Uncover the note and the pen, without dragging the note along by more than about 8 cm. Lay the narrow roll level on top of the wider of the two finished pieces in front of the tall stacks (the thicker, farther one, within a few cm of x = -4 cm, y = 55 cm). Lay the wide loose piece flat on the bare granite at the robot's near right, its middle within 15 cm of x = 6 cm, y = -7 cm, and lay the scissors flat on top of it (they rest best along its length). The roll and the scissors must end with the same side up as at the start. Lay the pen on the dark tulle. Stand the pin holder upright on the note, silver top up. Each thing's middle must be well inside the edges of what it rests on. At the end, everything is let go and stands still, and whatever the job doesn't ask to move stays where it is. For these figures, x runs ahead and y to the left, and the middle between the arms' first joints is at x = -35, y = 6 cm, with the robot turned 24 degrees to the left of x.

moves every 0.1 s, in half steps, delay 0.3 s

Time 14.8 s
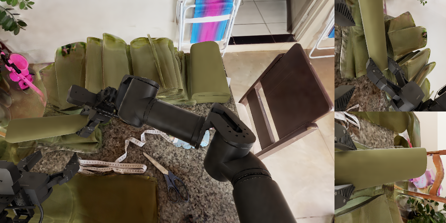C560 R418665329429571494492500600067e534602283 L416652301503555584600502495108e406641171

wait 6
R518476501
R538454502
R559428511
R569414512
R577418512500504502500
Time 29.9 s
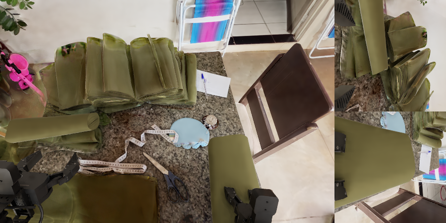C560 R560669280505569572600499493042e589596159 L416652301503555584600502495108e406641171

R500514500
R498512502e509502511
R498512502e511502511
R500510502
R502504502500500500533
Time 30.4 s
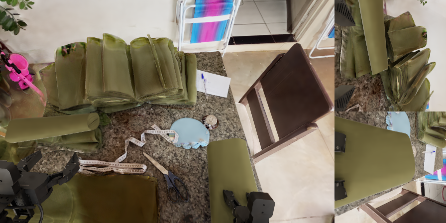C560 R560673279505570572600500493042e589597159 L416652301503555584600502495108e406641171

R500500502500500500533
R500500502500500500529
R502500502500500500513
hold
hold
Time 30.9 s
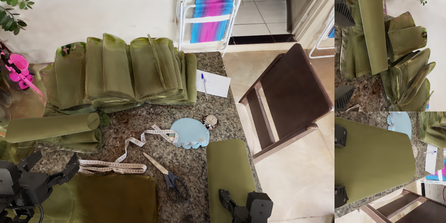C560 R559675278505570571600500493066e590597161 L416652301503555584600502495108e406641171

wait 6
R500470508
R497440516
R496408536
R495398548
R494422570500496498492
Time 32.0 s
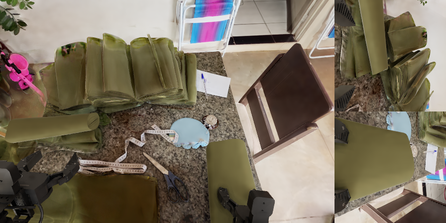C560 R560672279505571571600500493074e592597163 L416652301503555584600502495108e406641171

R493456580496494498492
R495470586494494498494
R497478558
R495486556498496498492
R490498562492496500492
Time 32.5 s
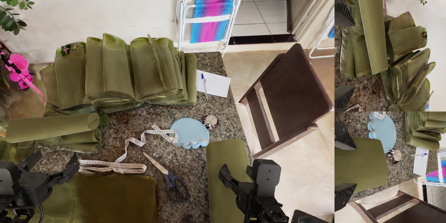C560 R558657292503575566600501494068e602603181 L416652301503555584600502495108e406641171

R492496578492496498493
R495496552494498498500
R495496550494496500491e514472577
R491500560490496501492e515446595
R494494576492498500494
